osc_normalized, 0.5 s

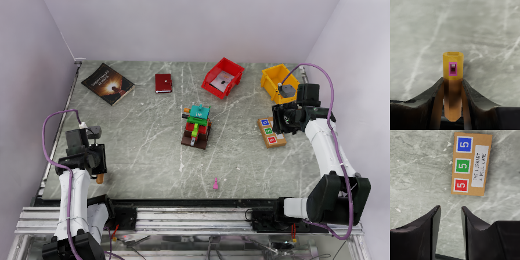R 304 -307 151, 54 16 -82, 27 -96 -1, 31. L 172 343 72, 51 6 -86, 12 -99 0, 24. Camera -200 28 953, 52 -3 -85, 0 -100 3

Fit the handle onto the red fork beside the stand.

[0.000, 0.000, 0.000, 0.000, 0.000, 0.000, 0.32, 0.004, -0.347, 0.015, -0.003, -0.002, -0.104, 1.00]
